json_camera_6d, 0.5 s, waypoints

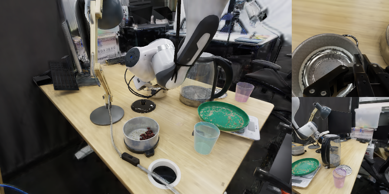R 108 -49 811, 45 24 86, 81 27 -51, 9. Camera 406, -2 -87 -49
{"arm": {"position": [0.108, -0.049, 0.811], "rotation": [0.360, -0.930, 0.073, 0.815, 0.275, -0.510], "gripper": 0.009}}

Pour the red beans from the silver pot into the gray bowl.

{"arm": {"position": [0.108, -0.046, 0.812], "rotation": [0.358, -0.930, 0.084, 0.816, 0.268, -0.513], "gripper": 0.030}}
